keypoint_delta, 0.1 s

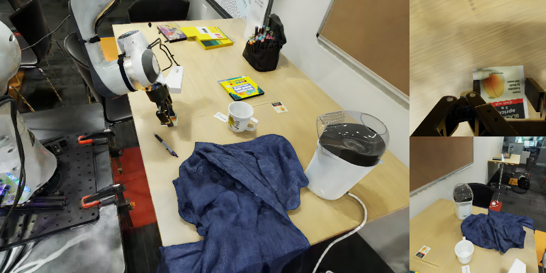R -76 638 680, 34 94 0, -1 0 -100, 56. Camera 649, 6 73 68, 100 -9 0

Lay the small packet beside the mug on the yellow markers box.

R500493501500500459501500541
